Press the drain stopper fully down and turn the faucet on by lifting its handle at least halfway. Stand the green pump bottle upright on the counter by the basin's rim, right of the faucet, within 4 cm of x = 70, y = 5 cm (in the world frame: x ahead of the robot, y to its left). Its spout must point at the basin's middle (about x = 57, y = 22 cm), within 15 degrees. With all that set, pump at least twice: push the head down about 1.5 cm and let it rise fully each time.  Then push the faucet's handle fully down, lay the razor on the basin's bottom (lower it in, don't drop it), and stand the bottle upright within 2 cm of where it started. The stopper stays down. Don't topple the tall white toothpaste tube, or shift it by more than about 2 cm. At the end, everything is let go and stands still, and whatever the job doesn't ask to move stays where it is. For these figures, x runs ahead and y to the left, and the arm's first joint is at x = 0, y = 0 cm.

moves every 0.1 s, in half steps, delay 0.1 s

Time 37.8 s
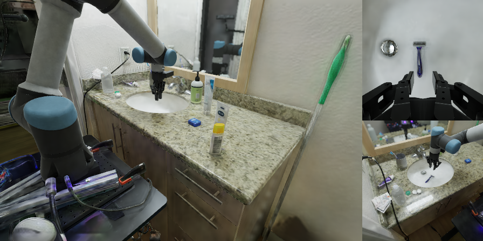C527 R467589507499600499459499409032

R553356488498490487525
R572362489497486480525
R601382490495478474522
R613394491494474469509
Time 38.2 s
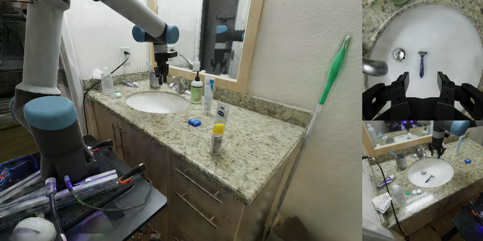C527 R477565505508600498466501406051

R629410492493470467500
R631418492493470465500
R629426493493472467500
R623432494494474469500
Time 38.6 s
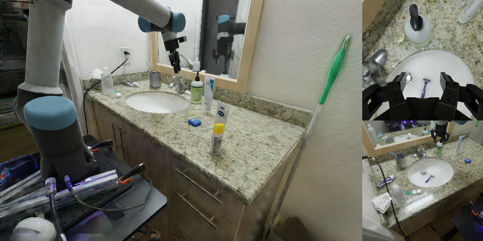C527 R499549504529596497484502401056

R591450495496480478500
R564466495496486484500
R528484496498494493500
R516492496
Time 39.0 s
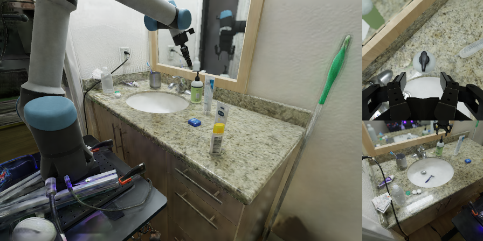C527 R513541504541591499497500400056

R505498497
R505496497
R503496497
R503498497
hold
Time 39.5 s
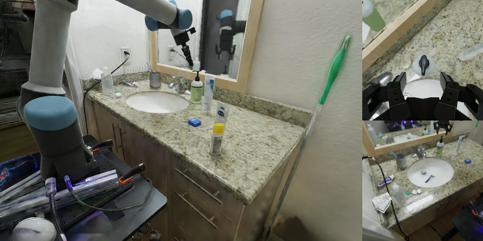C527 R514541504542591499497500400056

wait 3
R506514500
R513528499
R530562498
R540584497
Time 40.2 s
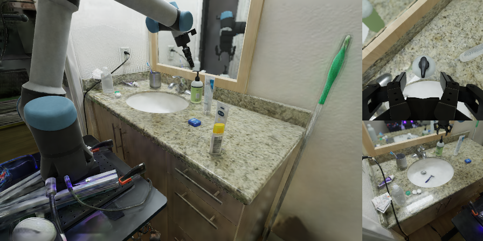C527 R516543503542591499497500400056

R538586497
R530568498
R517548499
R513538499
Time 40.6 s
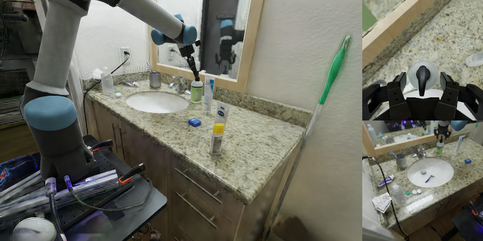C527 R523556503542591499497500400056

R504524499
R502514501
R500508500
R500508500
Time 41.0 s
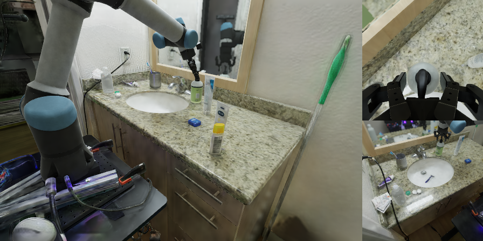C527 R524558503542591499497500400056

R500508500
R499508502
R500506500
hold
hold
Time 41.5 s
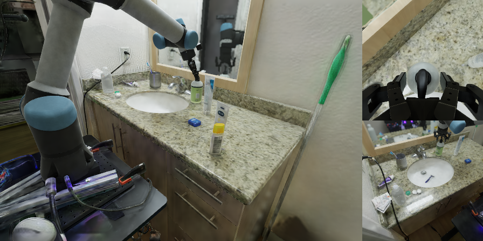C527 R524559503542591499497500400056

hold
hold
R499500502500500500460
R499500502500500500460
R500500500500500500460
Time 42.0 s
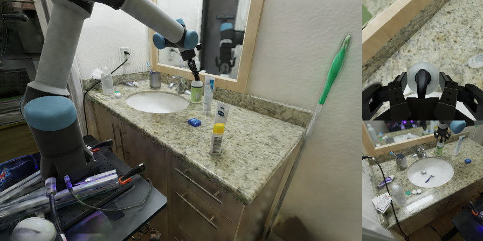C527 R524559503542591499497500400045

R500498500500500500463
R499486502500500500474
R499474502500498500474
R507466525500478500474
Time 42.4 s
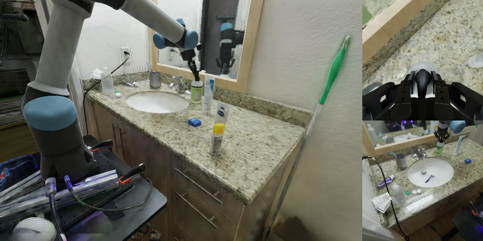C527 R524559503542591498497500400026

R514466546501456498490
R522474569502436499490
R523486573502430499490
R524494576500430500490
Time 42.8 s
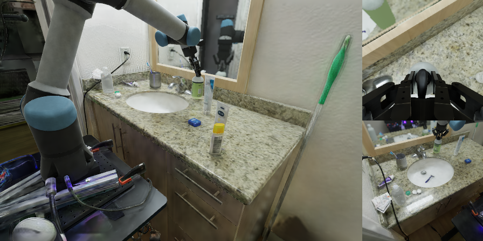C527 R526555511540591510525500403026

R524496569501434498490
R519510549501454498490
R512522531502472499490
R507524512500490500490
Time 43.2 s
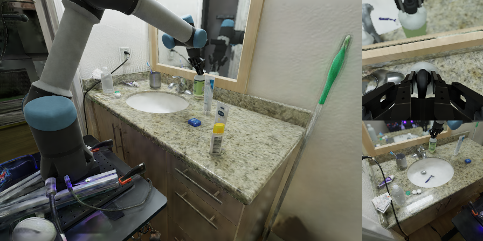C527 R529556522534591524558500419026

R505518504
R504512499
R502508499
R502504499
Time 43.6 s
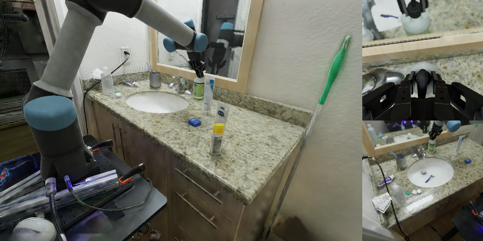C527 R529559524533591525561500421026

hold
hold
hold
hold
R502502499500500500530
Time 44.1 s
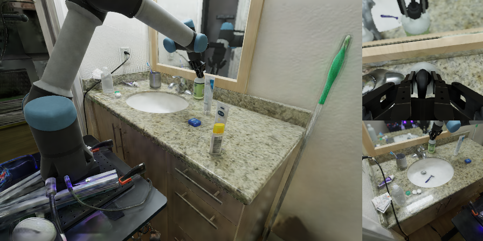C527 R530559524533591526561500421026

R501500498500500500530
R497488495500500500530
R492476493500500500520
R478440483500500500508
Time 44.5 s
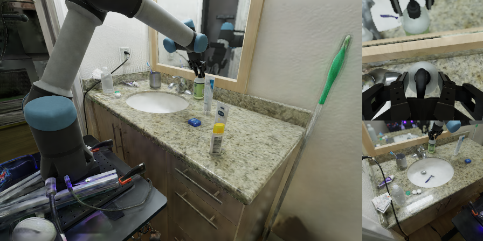C527 R529559523533591525561500421052

R467414476
R450392458501500498529
R440392449501500498529
R434402441501500498527
